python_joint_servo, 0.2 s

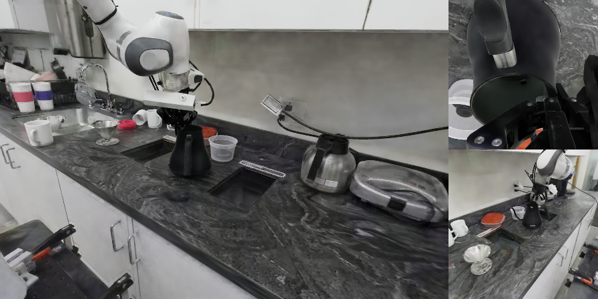R joints -2 -2 5 -140 22 152 -45, 541 45 141, 25 18 -95, -47 88 5, 6. Camera 16 -470 380, 79 49 -38, 55 -83 7
arm.servo_j([-0.043, -0.037, 0.094, -2.441, 0.390, 2.649, -0.785])
arm.gripper.move(0.006)

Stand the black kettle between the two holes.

arm.servo_j([-0.044, -0.042, 0.093, -2.449, 0.394, 2.654, -0.792])
arm.gripper.move(0.030)
